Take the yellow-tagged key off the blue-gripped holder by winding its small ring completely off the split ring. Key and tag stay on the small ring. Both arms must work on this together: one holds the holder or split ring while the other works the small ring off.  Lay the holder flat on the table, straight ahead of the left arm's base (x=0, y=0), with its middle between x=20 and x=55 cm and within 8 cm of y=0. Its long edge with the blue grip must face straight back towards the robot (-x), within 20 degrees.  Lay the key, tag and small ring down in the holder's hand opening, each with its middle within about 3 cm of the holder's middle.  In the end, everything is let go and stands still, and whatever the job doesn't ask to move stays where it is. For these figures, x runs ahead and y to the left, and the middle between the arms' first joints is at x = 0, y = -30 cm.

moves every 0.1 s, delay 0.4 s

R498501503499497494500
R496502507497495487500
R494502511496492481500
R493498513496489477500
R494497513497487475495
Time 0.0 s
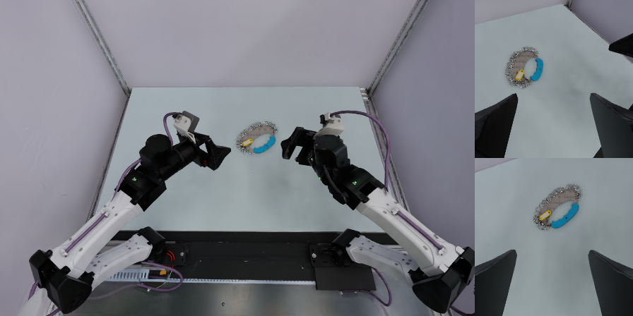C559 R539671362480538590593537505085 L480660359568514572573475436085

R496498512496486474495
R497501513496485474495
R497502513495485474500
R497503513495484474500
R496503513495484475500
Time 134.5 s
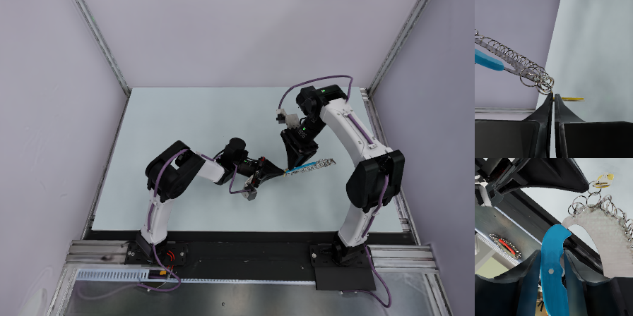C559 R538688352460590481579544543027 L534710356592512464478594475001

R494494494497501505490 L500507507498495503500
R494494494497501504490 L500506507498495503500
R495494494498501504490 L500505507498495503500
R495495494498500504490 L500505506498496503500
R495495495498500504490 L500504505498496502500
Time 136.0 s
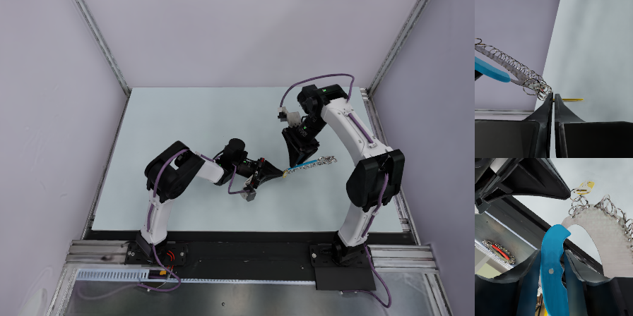C559 R539690355461591484580541544027 L533711355592512464477594474001

R499498498 L501498501
R500499498 L501498501
L501498501
L501498501
L501498501
hold
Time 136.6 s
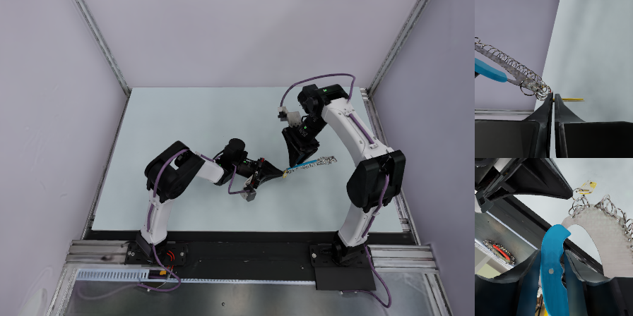C559 R539689355460591485579542544027 L533711355592512464477594474001

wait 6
R500501498502495500490
R501502496505490500490 L500499500
R502503495507486500490 L500499499499500500500
R503504494508482499490
R505507494508481499490 L499499498
R506509496508480499490 L499500498498501500500
R506510496508480499490 L499500497
R506510497509480500490 L498500497
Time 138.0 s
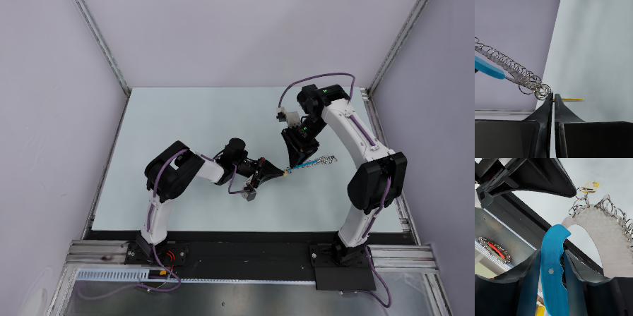C559 R538688353461591485576541550027 L533710356592512464478594475001

R505510498509479500490 L498500497497501501500
R505510500509479500490 L498499496497502501500
R504509503509479500490 L498500496497502501500
R504510503509479500490 L498500496497501501500
R504511504508478500490 L498501496497501501500
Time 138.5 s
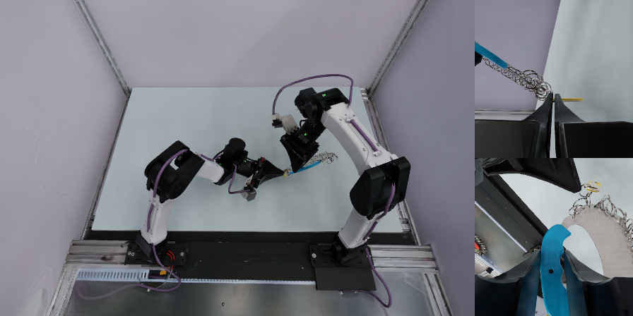C559 R540688350464592485564536568027 L533710355592512464478594474001

R504511504508478501490 L498501496497501501500
R504510505508478501490 L497501496497502501500
R504511505508478501490 L497501496497502501500
R503510505508478501490 L497501495497503501500
R503510505508477501490 L497501494497503502500
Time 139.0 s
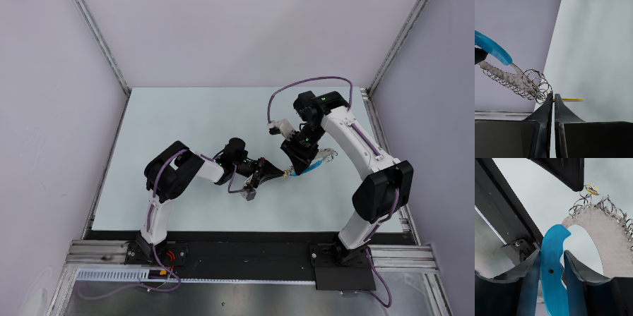C559 R541689349467593485547530583027 L533710355592512462477593472001

R502510506508477501490 L497501494497503502500
R502511506508477501490 L496500494497503502500
R502510507508477501490 L496500494498504501500
R501510507508477502490 L496499493498504501500
R500509508508477502490 L497499492499504500500
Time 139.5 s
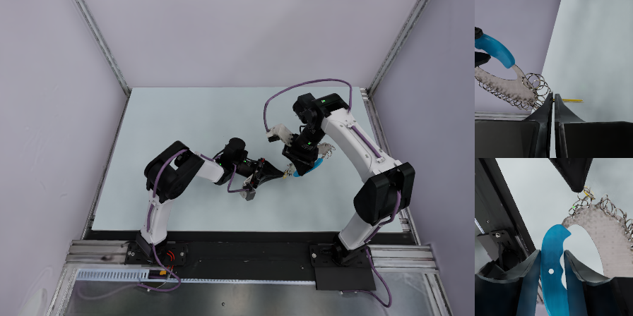C559 R543690349469594485527524593027 L533710354591512461476592471001

R500509507508477501490 L496499492499504500500
R498508507509478500490 L496498491500505499500
R497508506509478499490 L495499491501505499500
R495507506509479499490 L494499490501505499500
R495507506509479498490 L493499490502504499500
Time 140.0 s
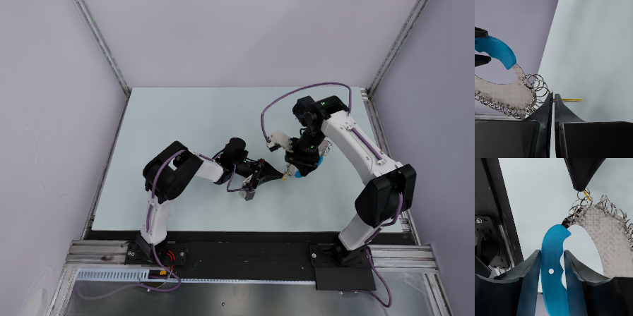C559 R545691348472595484505518598027 L532710353591512460473591468001

R494507506509479497490 L493499490501504499500
R494507506509479496490 L492500489501504499500
R493507506509480495490 L492502490501503499500
R493507506509481494490 L492502490501503499500
R492507505509483492490 L492503490501503500500
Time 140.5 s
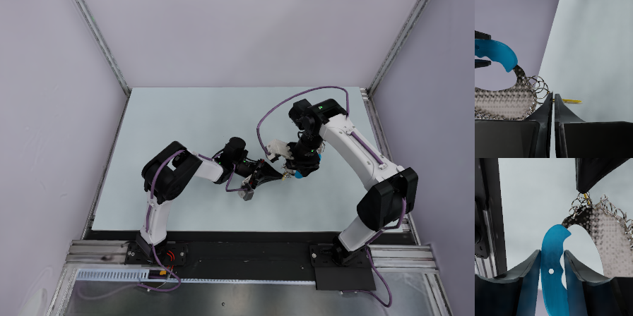C559 R544691347478596486483511598027 L532710352590512457473591469001

R492506505510484491490 L493502491501503500500
R491506505511485490490 L493502491500503500500
R491506505511486490490 L493503491500503500500
R493507506509490492490 L493503493
R493507507508492493490 L494503494
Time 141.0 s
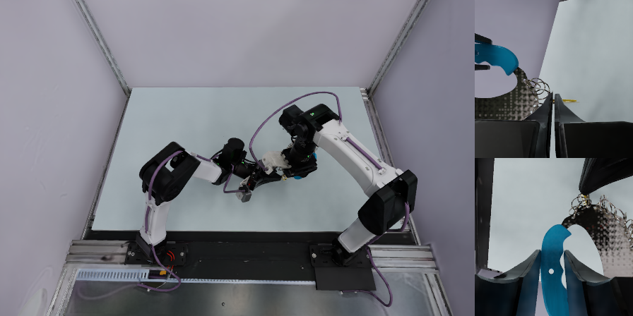C559 R543690346489599490463506593027 L531709350589512456473592470001

R493507507507494494490 L494503495
R494507507506496496490 L494503496
R494507507504497498490 L495504496
R495508508503499500490 L495504496
R495508508 L496504497
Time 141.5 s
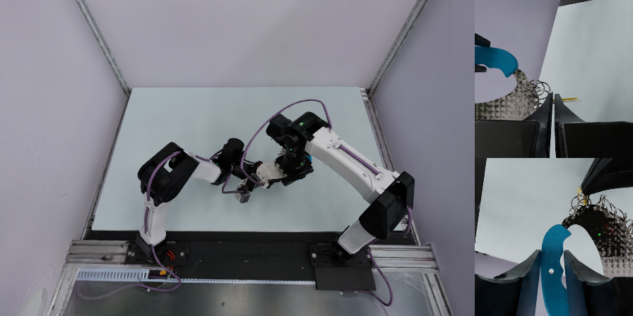C559 R541690344501600497451503587027 L530709349588512454473592471001

R495508508 L496504497
R495508508 L497503497
R495507507 L498502498
R496504507
R496502506
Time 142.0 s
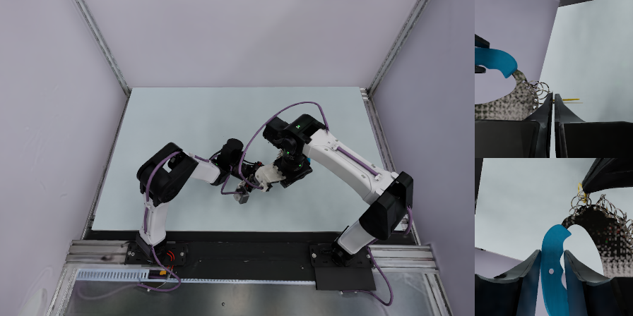C559 R541690344504600499449503586027 L529709348588512454473592471001

R497501505 L501499498
R497501504 L501499498
R498501503 L501499498
R498501503 L501499498
R499501503
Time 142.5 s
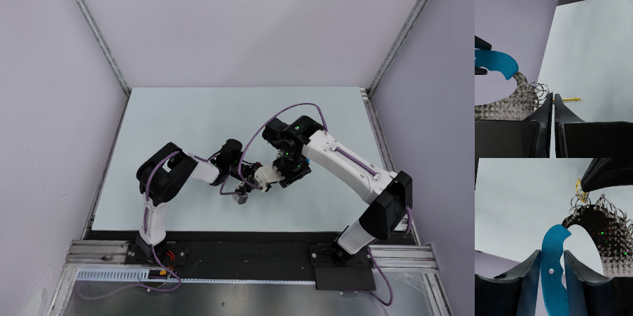C559 R540691345503600500449501586027 L528710348588512455473592471001

R499501502
R499501502
R499501502
R499501502
R499501502
R499501502
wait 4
R500500502
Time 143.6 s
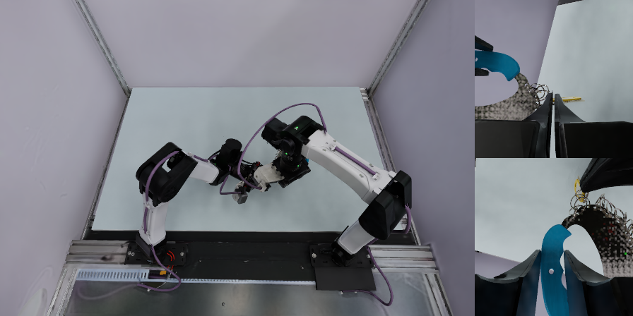C559 R540692346504600501449501586027 L528710349588512455473592471001

R500501503
R500501504501499500490
R501502505
R501502506503498499490
R501502507504497499490
R500502507505494500490 L500500499
R499500505505492501490 L499500498
R500499502504491501490 L498500499499500500500
R500496499505490501490 L497501499
R499494498505491502490 L497501498
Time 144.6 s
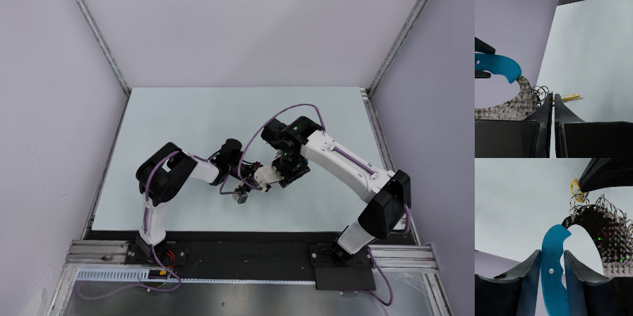C559 R540692347504600502447500585027 L528709348588512454473592471001

R498492497505491503490 L496500498499501500500
R498492497504493503490 L496500498
R498492498504495503490 L497500499
R498493498503497503490 L497500499
R498493498503498503490 L497500500
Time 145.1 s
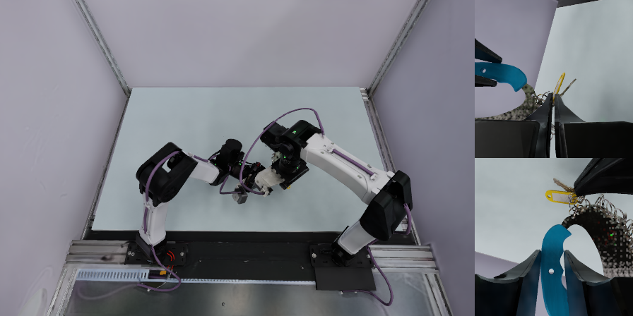C559 R539694348505600506439499579027 L528710348588512454472591470001

R498493498503499504490 L497500500
R498493498503499504490 L497500500
R498493499502499503490 L497501500
R498495500 L497502500
R497498501 L498504500
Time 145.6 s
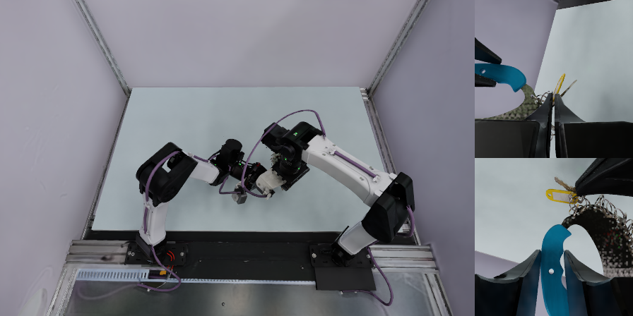C559 R540694348505600507435498576027 L528709347588511453472591470001

R498499501 L498505501
R498499501 L499504501
R498499501 L499504501
L500504500
L500504500
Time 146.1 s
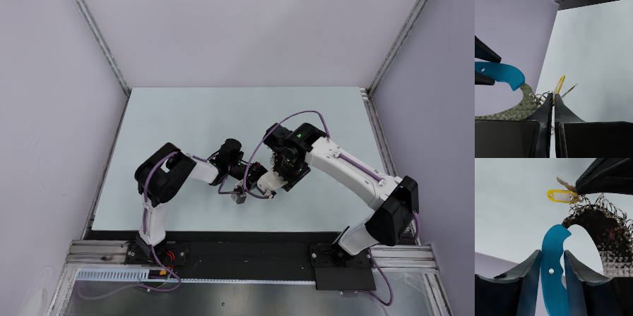C559 R540693347503600509434495575027 L527708347588511453473592470001

L500504500
L500504500
L500503500
L500503500
L500503500
L500503500
L500503500
L500503500
L500503500
L500503500
L500503500
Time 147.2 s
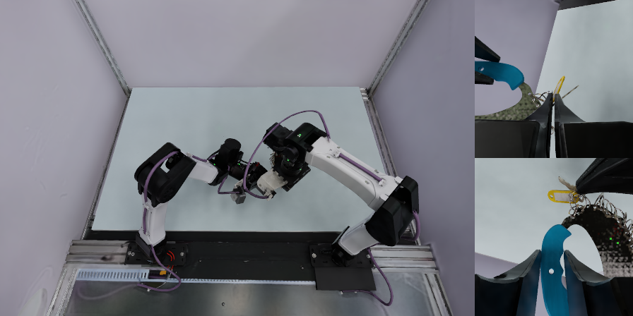C559 R539692347502600509434495575027 L527708347588511453473592471001

L500503500
R499500501502498501490 L500503499
R499500501503496501490 L499502499
R499499500504494501490 L499502498
R499499500505492502490 L498502498
R499499500506490502490 L498502497
R499498500507489503490 L499500497
R500496501507489503490 L499499498
R499495502508489503490 L499498498
R499495503507491503490 L499498498
R498496503507493503490 L499498499
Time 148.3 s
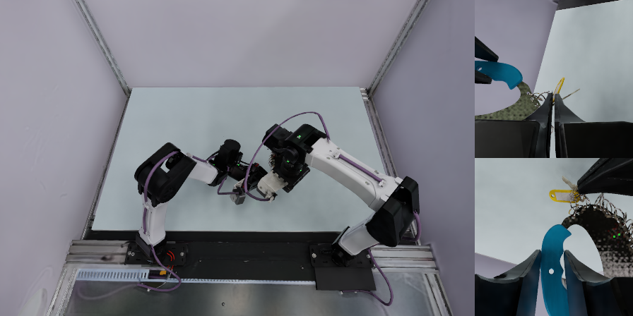C559 R539693346502600509430495572027 L526710347588511453472591470001

R498496503506495503490 L500498499
R498496504506497503490 L500498499
R498495504506497503490 L500498500
R498495503506498504490 L500498500
R498495504505498503490 L500498500
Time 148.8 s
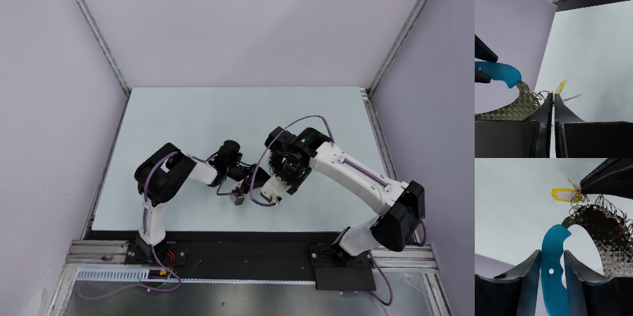C559 R539693346501599511425494565027 L526710346587511453472591470001

R498496504504499503490 L500498500
R497497504503499502490
R497500504
R497500504 L501502500
R497500504 L501502500
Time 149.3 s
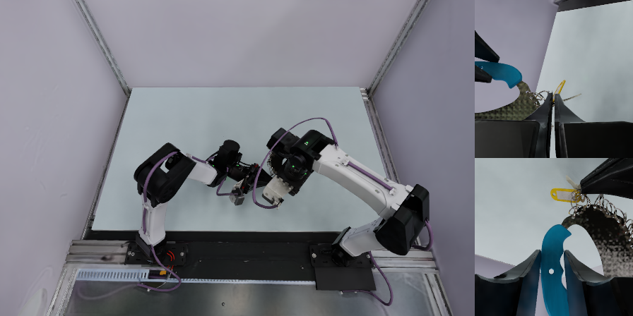C559 R540692346499599514423491563027 L526709346587510453473592471001

R497499503
R497499503
R497499503
R497499502
R497499502
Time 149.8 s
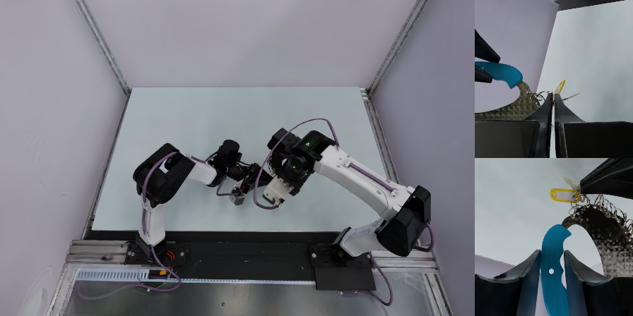C559 R540692346499599515423490563027 L526709347588511453473592471001

R497499502
R497499502
R497499502
R497499502
R498499502
R498499502
R500500501
R502500500 L500500499500501501500
R504500499502500501490 L501499499500501500500
R506500498 L501498499501501499500
R509498497502500502490 L502496500503501498500
R511497496502500501490 L502495500504501497500
R513493496503499501490 L502491501508501495500
R515490496503498501490 L503487501511501492500
R515487496503498501490 L503486502513501491500
R514487496502498501490 L503486502515501490500
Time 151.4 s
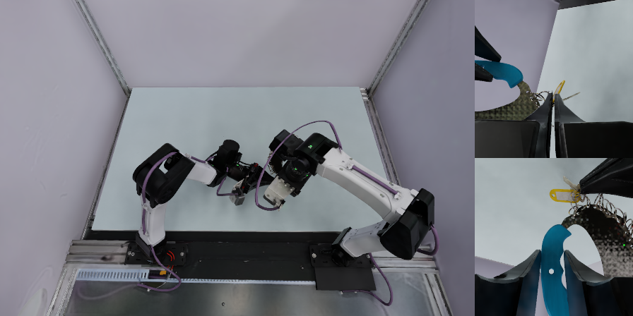C559 R540692346497598517423486562027 L526708347588511454474592472001

R513488496501498500490 L503488502515501490500
R512489496500498499490 L503489502515501490500
R512488496499498499490 L503488502515501489500
R512486496499498499490 L503487502516501489500
R513484495499498499490 L503486503517501488500
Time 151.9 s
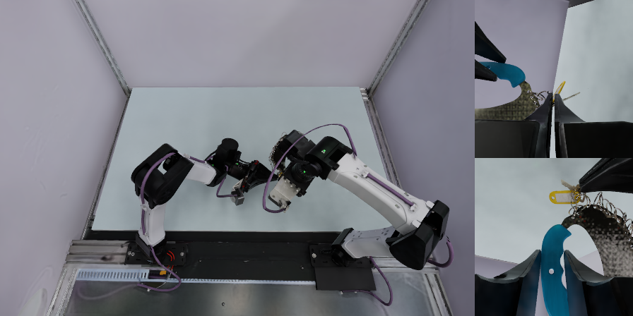C559 R542687346492597525423478559027 L527704348589509455482597484001

R513484494499498499490 L503488503517500488500
R513485493499498500490 L503488503518500488500
R513485493 L503489503518500488500
R512486493498499499490 L503490503518501488500
R511487493497499499490 L504490503517501488500
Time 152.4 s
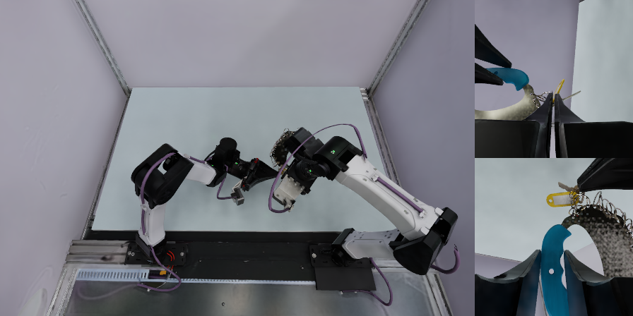C559 R543683347488595529422473556027 L527699349589506456492600499001

R512488493497499499490 L504491503517501488500
R512487493498499500490 L504489504517501488500
R511485493 L505487505518500488500
R511485493499499500490 L505486505518500488500
R511485493498500500490 L505486505518500487500
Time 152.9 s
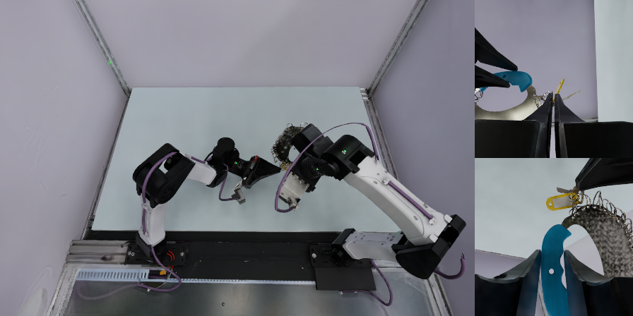C559 R544677347485593533421469553027 L528694350590503457505598517001

R511487493498499501490 L505488505518500488500
R510488493 L505488505517500488500
R509489493498499501490 L505488504516500489500
R508493492497500500490 L504492503513501491500
R508497492496500499490 L503497501509501494500
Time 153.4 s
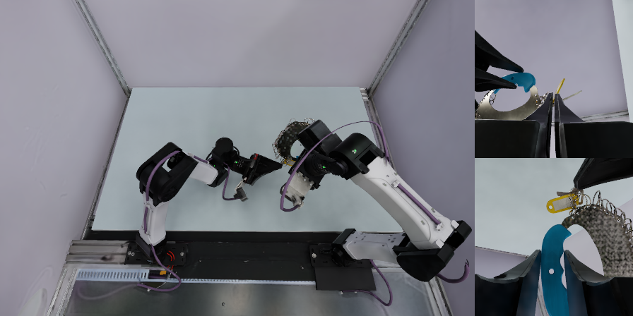C559 R545671347482591536421465550027 L529690351591499458516593534001

R507500492495500498490 L503499500507501496500
R507501492495500498490 L502500500505501497500
R507502492494500498490 L502501500504501498500
R507502492494500498490 L502501500504502498500
R506503493495500498490 L502502500503502499500
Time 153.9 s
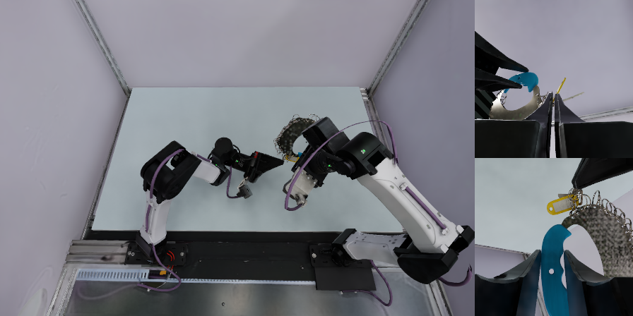C559 R545668348480590539422461549027 L530686352591496459524586545001

R505505494495500498490 L502502500
R503507495495500498490 L500503499
R502506496496500498490 L499502500
R501505497497500498490
R501505498 L499500502
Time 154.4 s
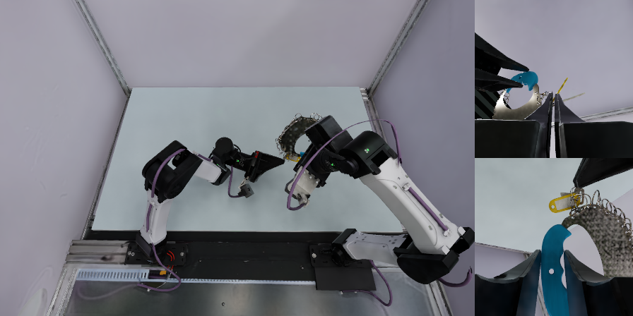C559 R547666347480590539422462549027 L530686352591495458527583548001

R501504498 L500500503
R501503498 L500499503
R501503498 L500498503
R502502499 L499498503
R502502499 L499497503
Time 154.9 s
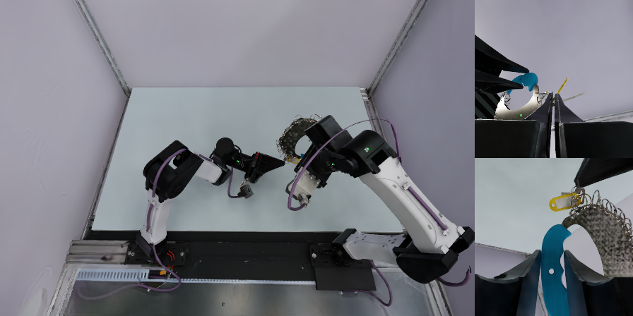C559 R547667346481591536422463550027 L530687351590496456527584548001

R502502499 L499498502
R501502499 L499498502
R502502499 L499497502
R502502499 L499497502
R501502499 L499498502
R501502499 L499498502
R501502499 L500498502
R501502499 L500498501
R501502499
R501502499
R501502499
R501502499
R500502499
hold
L500499500500499499514
L500499500500500499511
L500498500500499499509
R502503497 L499497500
R503504496 L499496500502499498500
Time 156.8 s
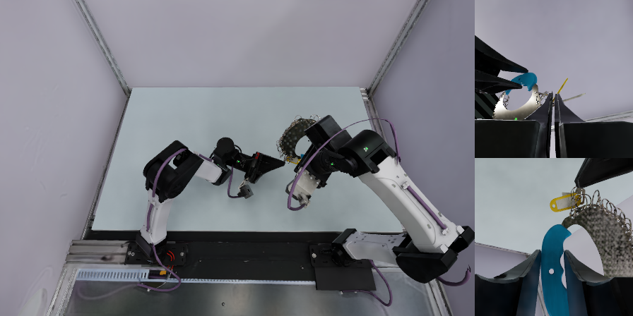C559 R547667346481591536421464550027 L531687351590496456526584547001

R504504496 L499496500503499498500
R504504496 L496496502503499498500
R503504496 L493497503503499498500
R503504496 L491497504503499498500
R503503496 L489497503502500498500
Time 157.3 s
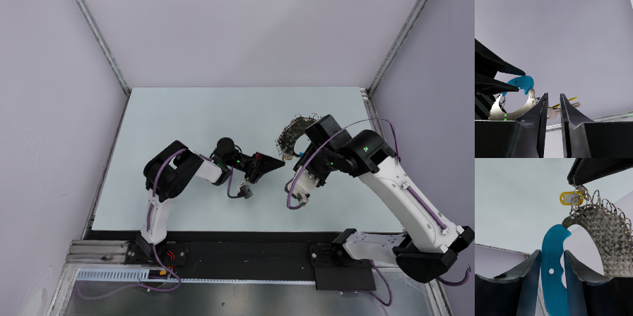C559 R546667347480591537422462550027 L531688351590497456525586545012

R503503497 L490497503
R502502498 L490497502
L490499501
L491501500
L493502500
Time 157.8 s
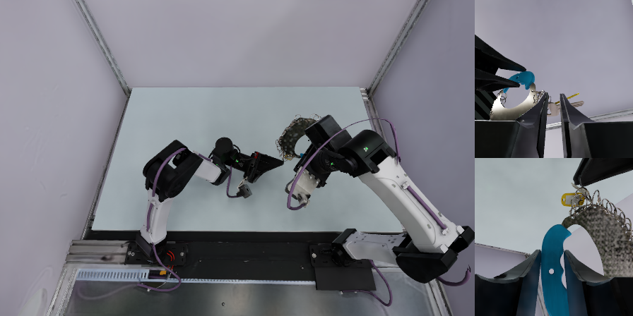C559 R547667346481591536422464550027 L529688353590496457525585546012

L495502499
L497502498
L497502498
L497502499
L497502499
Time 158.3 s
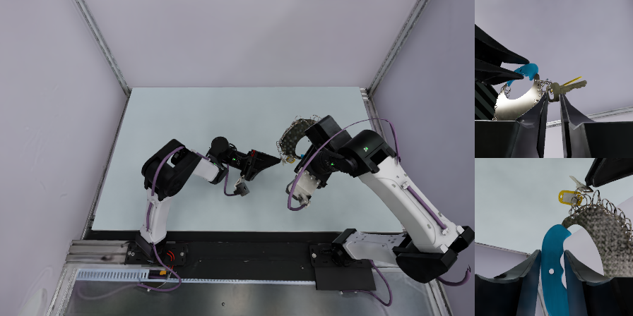C559 R547668346481592535421465550027 L527687354590495457526585546012

L498501500
hold
hold
hold
hold
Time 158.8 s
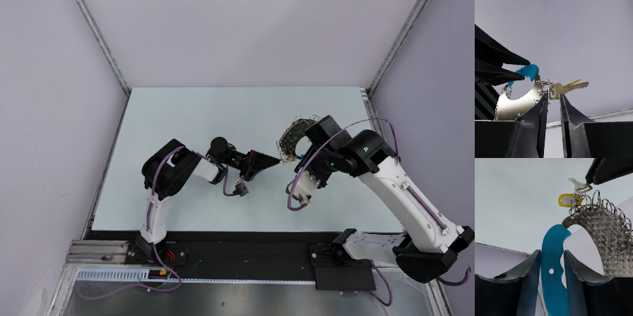C559 R547668346481592535421465550027 L526687353590495456527584547012

hold
hold
hold
hold
hold
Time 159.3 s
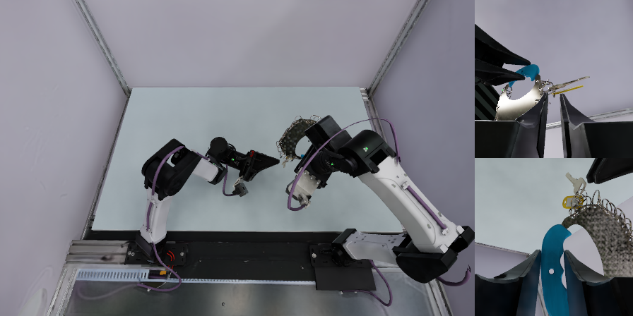C559 R547668346481592535421465551027 L526687353590496456527584547012

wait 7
L503499501
L506498501
L509498501
L509497502
L509496504
L510495503
L510495502
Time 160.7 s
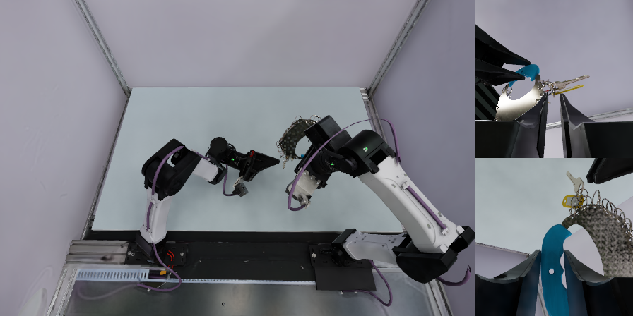C559 R547668346482592535421465551027 L526687353590496456527584546012

L511495501
L510495500
L509495501
L507495501503499499500
L506495502503499499500
